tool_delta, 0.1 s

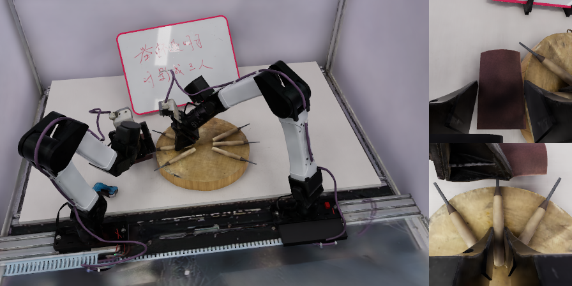R -122 977 1013, -76 65 -11, -13 2 99, 15. L -238 976 1011, -1 40 92, 95 -29 13, 66. Camera 1041, 0 69 72, 100 0 0

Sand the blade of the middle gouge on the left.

R473487505504492505485 L524512523494510501480
